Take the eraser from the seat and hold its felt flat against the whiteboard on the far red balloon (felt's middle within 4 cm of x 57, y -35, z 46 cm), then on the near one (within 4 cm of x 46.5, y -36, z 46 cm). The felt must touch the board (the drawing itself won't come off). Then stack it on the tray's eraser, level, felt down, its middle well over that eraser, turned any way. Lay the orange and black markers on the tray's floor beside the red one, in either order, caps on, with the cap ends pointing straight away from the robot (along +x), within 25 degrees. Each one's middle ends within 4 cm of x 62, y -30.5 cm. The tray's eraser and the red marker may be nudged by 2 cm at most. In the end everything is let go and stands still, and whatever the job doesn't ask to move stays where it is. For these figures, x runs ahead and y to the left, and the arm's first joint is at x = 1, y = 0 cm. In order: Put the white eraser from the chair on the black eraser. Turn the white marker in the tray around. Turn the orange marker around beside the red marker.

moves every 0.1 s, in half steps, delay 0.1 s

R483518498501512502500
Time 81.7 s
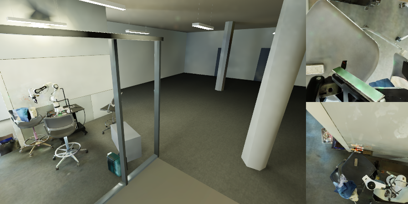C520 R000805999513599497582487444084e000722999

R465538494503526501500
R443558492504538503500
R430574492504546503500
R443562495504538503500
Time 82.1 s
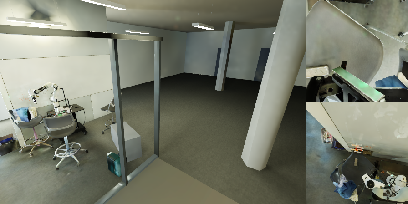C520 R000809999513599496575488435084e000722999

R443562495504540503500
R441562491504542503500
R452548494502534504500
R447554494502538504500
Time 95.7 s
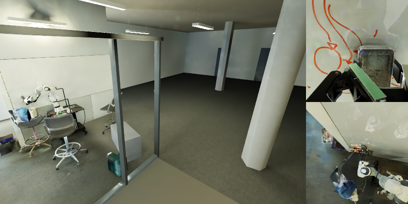C520 R000794999420503560443528423050e000726999

R565476549497498506490
R568472563494498506490
R571472568493498504490
R566472560494498506490
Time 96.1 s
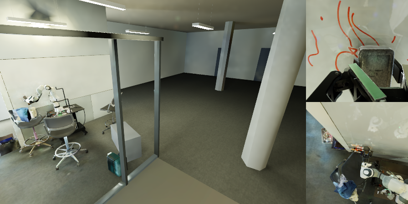C520 R000793999421501561442529424050e000724999

R560476561496498505490
R551476557496498505490
R545476553496498505490
R537476544
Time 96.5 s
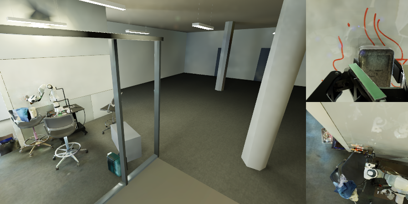C520 R000793999420502561442528423050e000722999

R523476538
R510476531
R501476527
R500478521
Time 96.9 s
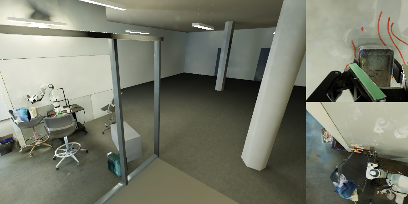C520 R000792999420503560443526422050e000722999

R495480516
R492482515
R489484517
R487484518
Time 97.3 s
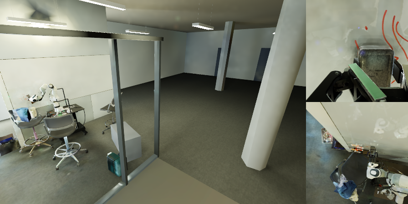C520 R000792999420502560442526423050e000722999

R487484518
R487484518
R487484518
R487484518
R487484518
R487484518
R487484518
R487484518
R487484518
R487484518
R487484518
R487484518
R509490500
R532496480
R548498467
R567508452494504501490
R578514447487510500490
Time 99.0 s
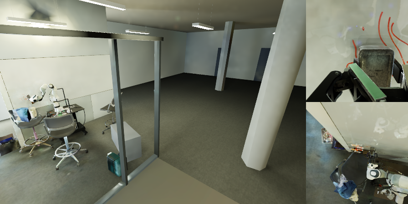C520 R000793999419502559444527422050e000722999

R582518445481514499490
R562524455471522497490
R539528467462528498490
R516528480457534496490
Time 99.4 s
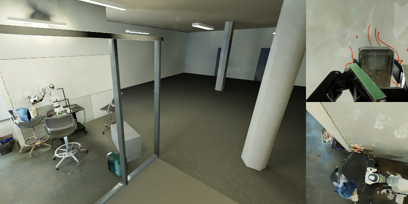C520 R000798999422511562441522422050e000722999

R499528482455536497490
R491532480452536494490
R486534478452536494490
R486536478452536494490
